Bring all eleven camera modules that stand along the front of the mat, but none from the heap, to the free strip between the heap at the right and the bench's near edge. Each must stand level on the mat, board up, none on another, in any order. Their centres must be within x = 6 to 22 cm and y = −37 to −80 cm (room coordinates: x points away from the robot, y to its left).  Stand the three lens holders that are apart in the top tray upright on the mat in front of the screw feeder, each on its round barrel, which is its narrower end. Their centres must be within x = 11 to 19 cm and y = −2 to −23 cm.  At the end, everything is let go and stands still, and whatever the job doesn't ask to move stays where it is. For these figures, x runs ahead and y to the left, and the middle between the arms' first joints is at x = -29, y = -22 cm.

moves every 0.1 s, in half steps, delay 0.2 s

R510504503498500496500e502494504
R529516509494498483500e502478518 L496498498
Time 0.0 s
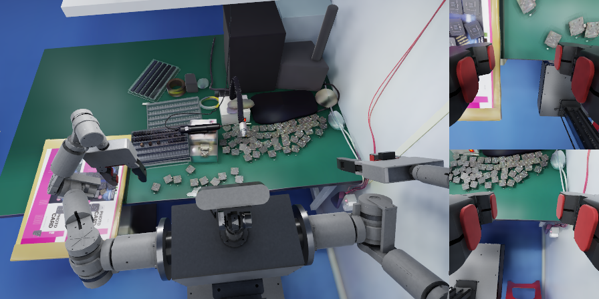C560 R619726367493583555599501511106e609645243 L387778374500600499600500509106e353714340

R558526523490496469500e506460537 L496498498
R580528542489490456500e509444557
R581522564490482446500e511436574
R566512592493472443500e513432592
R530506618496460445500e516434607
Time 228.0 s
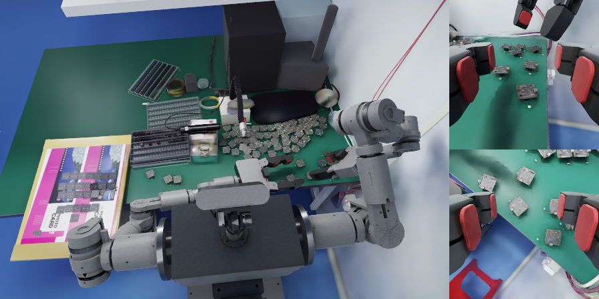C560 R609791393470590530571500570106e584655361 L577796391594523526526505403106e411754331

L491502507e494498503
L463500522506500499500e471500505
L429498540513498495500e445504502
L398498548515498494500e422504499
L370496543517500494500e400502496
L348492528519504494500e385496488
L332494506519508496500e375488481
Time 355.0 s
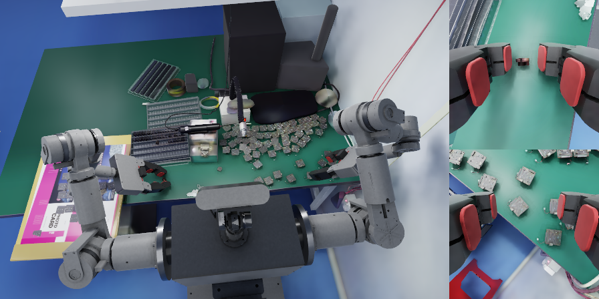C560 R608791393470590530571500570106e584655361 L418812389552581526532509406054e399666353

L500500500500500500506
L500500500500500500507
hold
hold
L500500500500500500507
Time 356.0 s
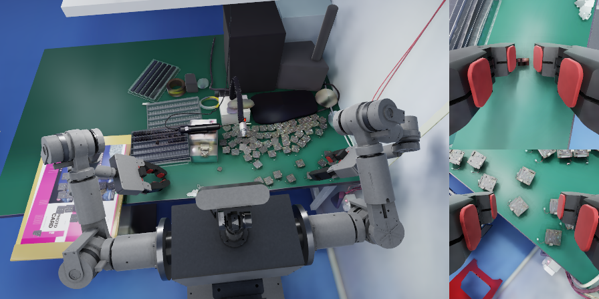C560 R608791393470590530571500570106e584655361 L418812389552581526532509406055e399666353

hold
hold
L500500500500500500509
hold
hold
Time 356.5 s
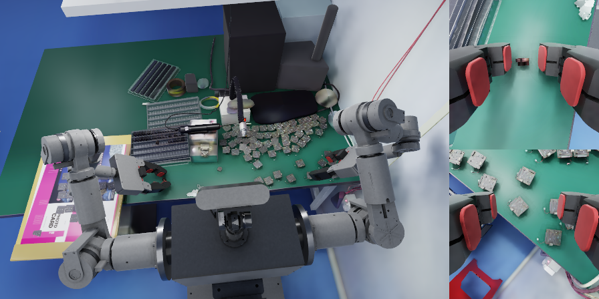C560 R608791393470590530571500570106e584655361 L418812389552581526532509406053e399666353

L500500500500500500507
L500500500500500500506
hold
hold
L500500500500500500510
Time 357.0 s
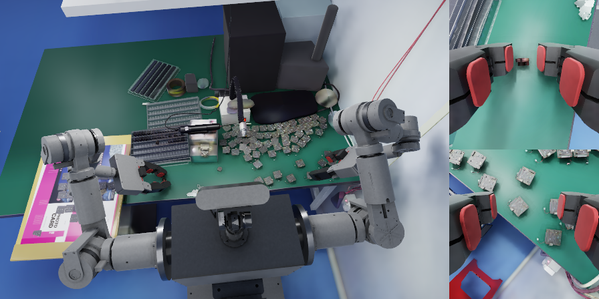C560 R608791393470590530571500570106e584655361 L418812389552581526532509406040e399666353

hold
hold
L500500500500500500506
L500500500500500500508
hold
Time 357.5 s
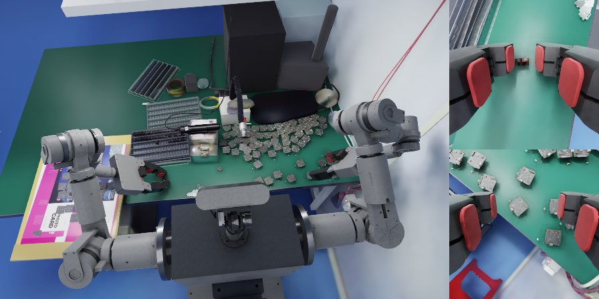C560 R608791393470590530571500570106e584655361 L418812389552581526532509406055e399666353

L497502506496500500500
L497504510492498499500
L499506506496498500460
L500508500500500500460
L500506500500500500489
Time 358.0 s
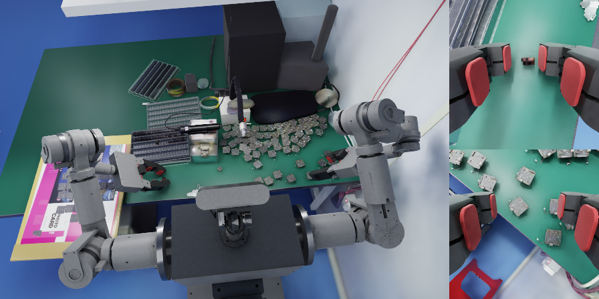C560 R608791393470590530571500570106e584655361 L417812391552582525534507406021e399666353

hold
L500500498
L498500496
L501482490e514492498
L502464484e519478492
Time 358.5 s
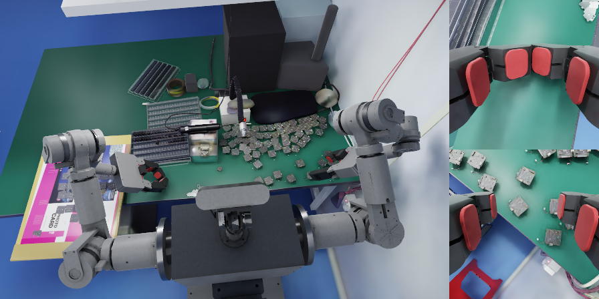C560 R608791393470590530571500570106e584655361 L418813391552581525533507406001e400666353

L502444484
L504430486
L501458494
L500488498
hold
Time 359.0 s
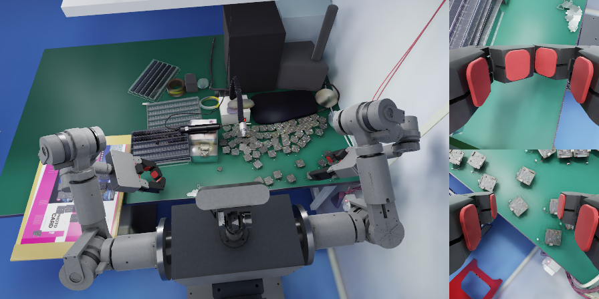C560 R608791393470590530571500570106e584655361 L418801387552581525534507406001e403659350

hold
L500500500500500500540
L498500500500500500540
L498498498500500500540
L498498498500500500540
L498498500500500500540
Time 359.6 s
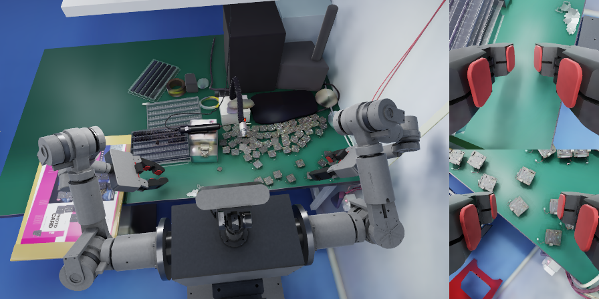C560 R608791393470590530571500570106e584655361 L417801387552582525534507406057e403658349

L498498500500500500532
L496500498500502500532e507508505
L496500498500500500508e507510505
hold
hold
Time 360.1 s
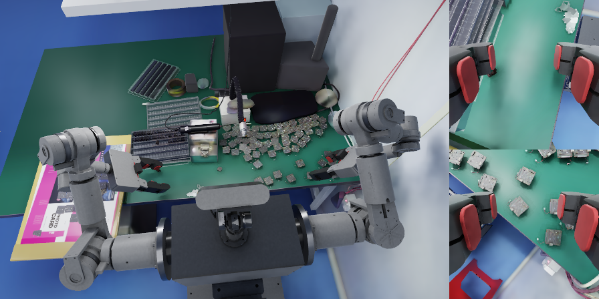C560 R608791393470590530571500570106e584655361 L416801386552582524533507406106e403658350

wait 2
L485484506
L471470509
L469466510
L469466510
L481482506
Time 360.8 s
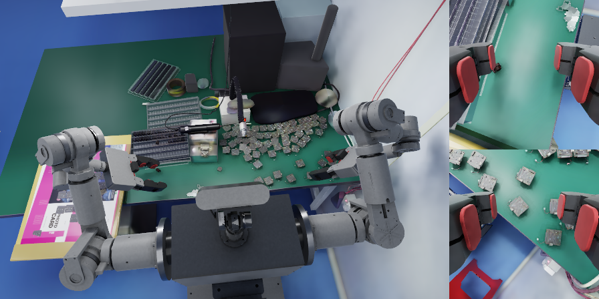C560 R608791393470590530571500570106e584655361 L412796388552582524534507406106e402657349

L496496502
hold
hold
L530506487499504490500e481514506
L601512466500512464500e441546519
L659500450505514440500e402586529
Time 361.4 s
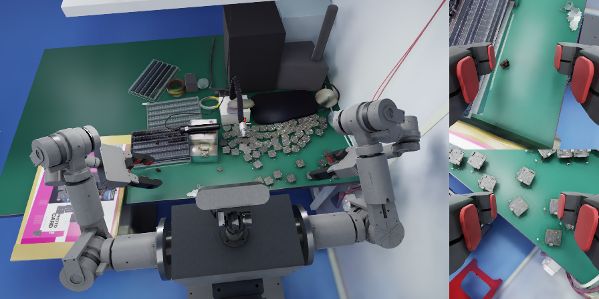C560 R608791393470590530571500570106e584655361 L411794388554580524533506406106e395660349

L663474453510506429500e387608521
L620452476516496435500e395608506
L561460493511492459500e430574498
L518484500504496484500e472528497
hold
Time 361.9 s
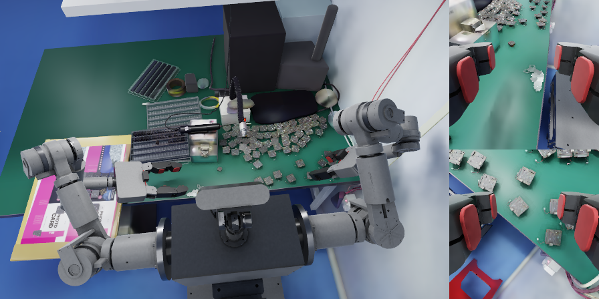C560 R608791393470590530571500570106e584655361 L445787379588540527530499405106e376678353

hold
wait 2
L508498501e502504502
L528492505505500493500e505518505
L553486510508498483500e505546509
L573478515509496475500e509564511
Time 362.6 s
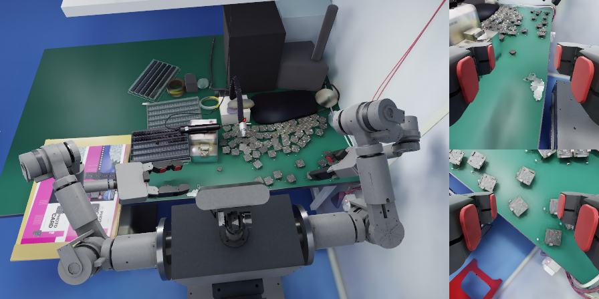C560 R608791393470590530571500570106e584655361 L447786380589536528530500405106e374684353

L586468518512492469500e515580512
L590460523514484465500e517596508
L577456529513476461500e518608500
L558454537511468459500e519620490
L531462542508460463500e521620478
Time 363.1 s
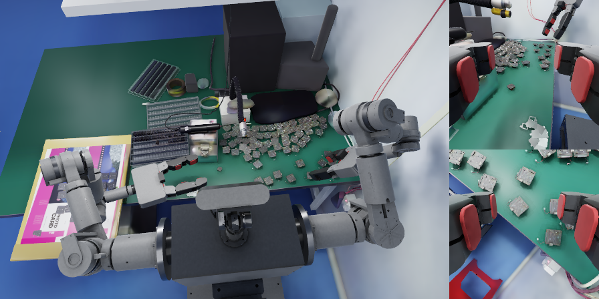C560 R608791393470590530571500570106e584655361 L469776386591505541541501409106e377705354

L499474546504450466500e520620468
L467494544499444472500e519620456
L435520541492438479500e518612446
L412542528487438486500e519602440
L400560512483440492500e517590438
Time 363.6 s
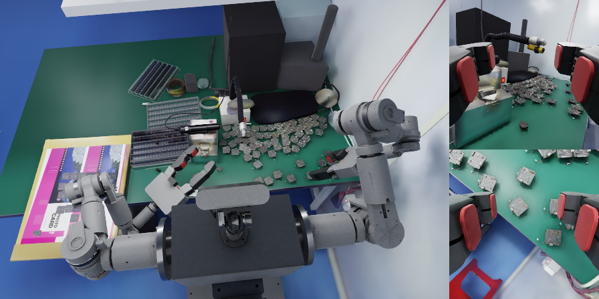C560 R608791393470590530571500570106e584655361 L466770398560480577577488437106e382735345

L394576494478444497500e514580435
L398578480477450503500e511564439
L413570472479460506500e510548449
L435556470483472504500e507534461
L462534481490484503500e505520476
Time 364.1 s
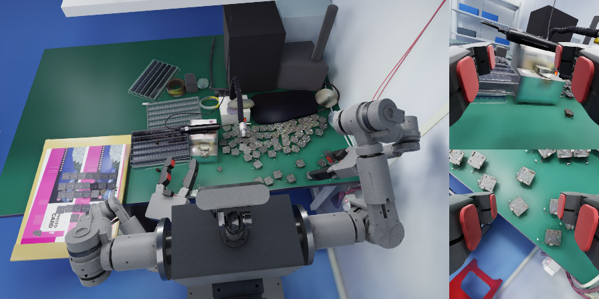C560 R608791393470590530571500570106e584655361 L440788397516495599596480483106e386754331

L487512492496494502500e501506492
hold
hold
hold
hold
